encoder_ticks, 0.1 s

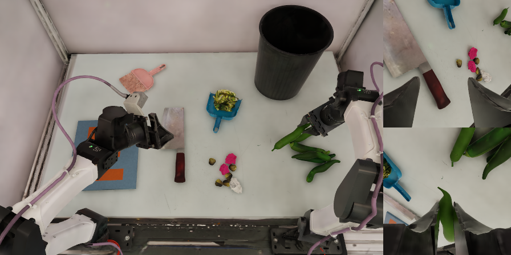R joints -12 85 70 -56 -10 48, 310 -316 156, 36 10 -93, -79 -50 -36, 16. L joints -23 62 36 -5 18 -21, 275 118 172, 64 -62 -46, -41 -78 47, 61. Camera -174 6 968, 51 3 -86, 2 -100 -2
1911,3015,2845,1411,1934,2598,16,1785,2751,2463,1996,2256,1805,61

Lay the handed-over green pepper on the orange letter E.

1939,2990,2796,1500,1778,2549,0,1799,2861,2489,2135,2432,1721,60
